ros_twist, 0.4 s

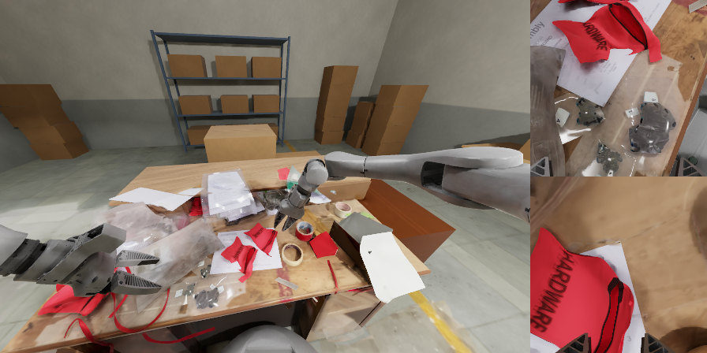R 537 -50 103, 7 32 -94, -17 -93 -33, 32. L 283 343 202, 30 -44 -85, -83 -56 0, 83. Base. Camera 48 22 679, 85 0 -52, 0 -100 0

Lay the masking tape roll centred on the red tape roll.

right_twist: {linear: {x: -0.017, y: 0.008, z: -0.013}, angular: {x: -0.10, y: -0.13, z: 0.26}}
right_gripper: {position: 0.034}
left_twist: {linear: {x: 0.000, y: 0.000, z: 0.000}, angular: {x: 0.00, y: 0.00, z: 0.00}}
left_gripper: {position: 0.084}
cmd_vel: {linear: {x: 0.000, y: 0.000}, angular: {z: 0.000}}
